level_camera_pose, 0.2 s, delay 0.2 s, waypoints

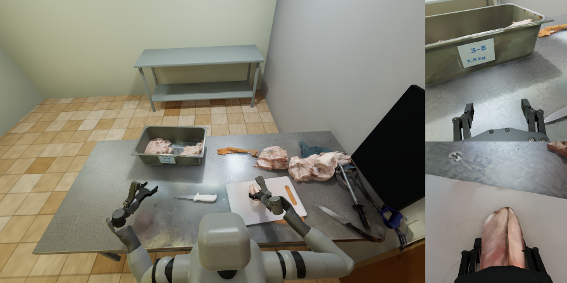R 239 1089 566, -25 71 66, 93 0 36, 52. L -417 977 569, 34 29 89, 93 1 -36, 72. Camera 1123, -2 72 69, 100 3 0
R560772392475571566593500536052 L396744392534529589593501464072

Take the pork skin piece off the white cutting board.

R560771391475571566593500536011
